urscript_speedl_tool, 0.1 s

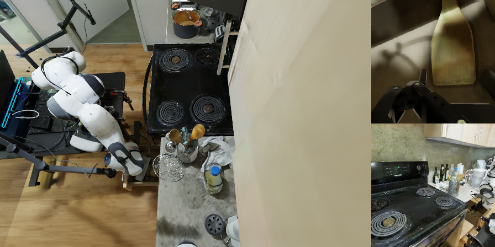R -236 1281 296, 51 86 2, -33 22 -92, 74. Camera 1117, -1 90 44, 100 1 0

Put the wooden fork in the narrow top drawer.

speedl(in_tool([-0.003, -0.026, -0.193, 0.04, -0.10, -0.14]), a=5)
rq_move(40)
